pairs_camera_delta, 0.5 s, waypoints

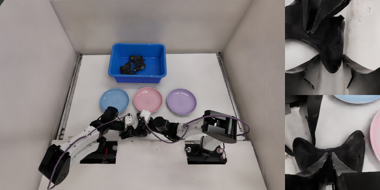R -11 177 944, -83 -16 54, 44 -78 44, 7. L -59 220 943, 88 24 40, 9 75 -66, 45. Camera 967, -1 -49 -87

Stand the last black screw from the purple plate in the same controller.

R: position x=+58 y=-30 z=-25 rotation rx=-2.7 ry=+3.2 rz=-3.2 grip=+18 | L: position x=+0 y=+0 z=+0 rotation rx=+0.0 ry=+0.1 rz=+0.0 grip=-3
